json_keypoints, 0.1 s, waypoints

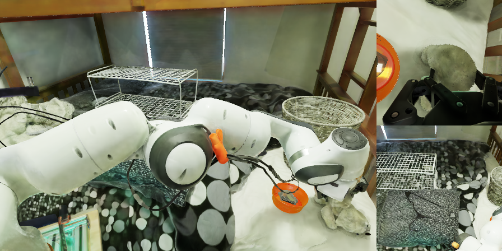R 882 -74 32, 44 11 -89, 80 -49 33, 73. Camera 230 -347 621, 33 81 -49, 92 -40 -4
{"arm": {"points": [829.7, -87.3, 138.9, 844.7, -51.4, 16.1, 919.7, -97.3, 47.3]}}

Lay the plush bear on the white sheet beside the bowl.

{"arm": {"points": [830.0, -90.5, 138.3, 861.4, -63.0, 22.6, 904.2, -90.8, 40.1]}}
